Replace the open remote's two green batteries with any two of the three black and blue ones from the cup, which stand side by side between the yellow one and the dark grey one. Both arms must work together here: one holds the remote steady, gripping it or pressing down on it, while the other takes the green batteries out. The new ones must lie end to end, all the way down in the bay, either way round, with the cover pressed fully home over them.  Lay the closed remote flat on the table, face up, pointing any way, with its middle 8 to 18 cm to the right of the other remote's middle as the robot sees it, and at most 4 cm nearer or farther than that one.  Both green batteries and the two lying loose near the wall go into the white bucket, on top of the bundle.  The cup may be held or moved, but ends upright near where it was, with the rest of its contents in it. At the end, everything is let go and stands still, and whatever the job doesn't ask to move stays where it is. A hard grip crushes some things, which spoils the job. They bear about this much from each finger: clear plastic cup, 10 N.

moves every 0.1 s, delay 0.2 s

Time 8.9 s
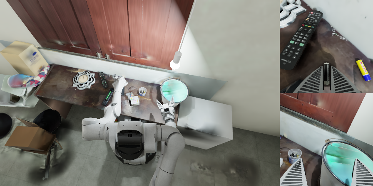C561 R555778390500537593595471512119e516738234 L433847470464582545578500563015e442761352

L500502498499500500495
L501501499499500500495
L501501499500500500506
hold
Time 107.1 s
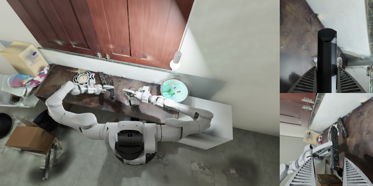C561 R469788412416530544530595491072e606744323 L438808431580550534546413518048e372706347

R473504515485508511500e476529507 L511486498495491480500
R474509510487506508500 L512486498495491480500
R484506506493503504500 L513486498496491480500e501520495
R494502503 L512487498496491481500
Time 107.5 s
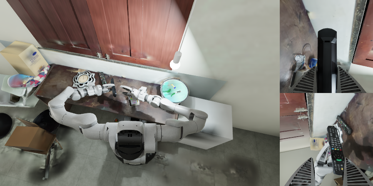C561 R460788417416526547512594469072e600750325 L442801433586527544516405527048e373713347

R500501502 L511491495496493484500
R501501502 L509492496497495487500
L505496498499497493500
L503500498
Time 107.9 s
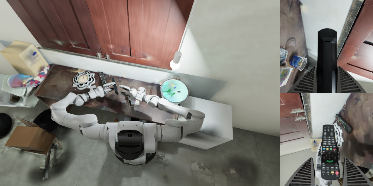C561 R458789418416526547511594468072e598752326 L446795433584510553491406532047e374718345

hold
hold
hold
R494501504
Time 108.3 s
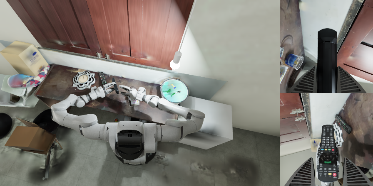C561 R458789418416526547511594467072e597753326 L447795432584508553489406532047e374719345

R488503508500500501500
R483504511501500502494
R480505511501500502494
R480504507501499501492
R482502505
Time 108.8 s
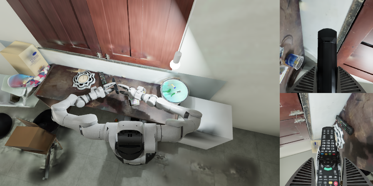C561 R454791423416525549509594467066e593756329 L447795432584508553489406532047e374719345

R490500501500499500488
R495500498500499500488
R498500498500499500488
R498499498501499500488
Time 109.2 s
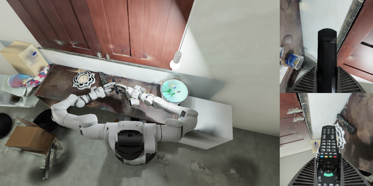C561 R450792425416525548509594467052e589758331 L447795432584508553489406532047e374719345

R499499498501500500494
R499500498500500500494
R499500498500499500494
R499500498500499500504
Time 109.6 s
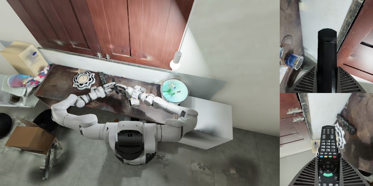C561 R450792425416525548509594467052e589758331 L447795433584508553489406532047e374719345

R499500498
hold
hold
hold
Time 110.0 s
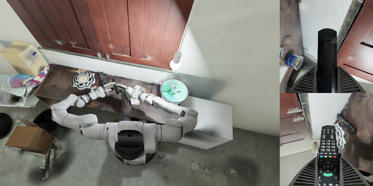C561 R450792425416525548509594468052e589758331 L447795433584508553489406532047e374719345

L500501499500500500522
L500501499500500500522
L500500500500500500515
R501499503
R501499503
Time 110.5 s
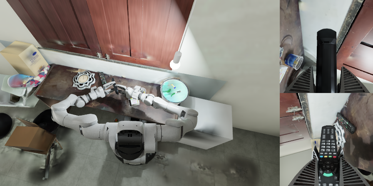C561 R449792424415525547509594467052e589758331 L447795433584508553489406532067e374719345

R501499502
R501500502
R510498498501500499500 L494500495
R520497494502500498500 L487499491
R515506504509496491500 L480497489
R506516515514492485500 L476495489
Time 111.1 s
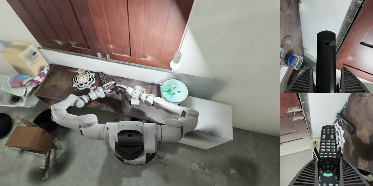C561 R453791423416525548510594468052e590756332 L445794431584508553489406531068e373719344

R499519523516491482500 L474490493
R496517524517490482500 L474486498
R495517523517490482500 L477485502
R495517524517490482500e481498523 L481487501
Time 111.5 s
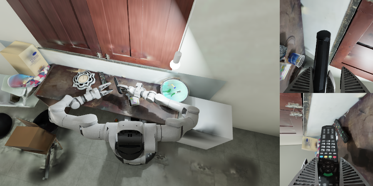C561 R454798429417535545532594487052e590754336 L436792428584508553489406532068e372717343

R495518524517491482500e479498522 L489492501
R494518524516491483500 L496496501
R494519523516490482500 L500498500
R495518525517490482500 L500498500
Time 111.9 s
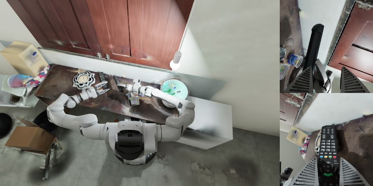C561 R453808440423547543558580517052e582752347 L430789429584508554489406532068e371716342

R495517524517490482500
R495517524517490482500
R494517524517491482500
R494517524516491482500
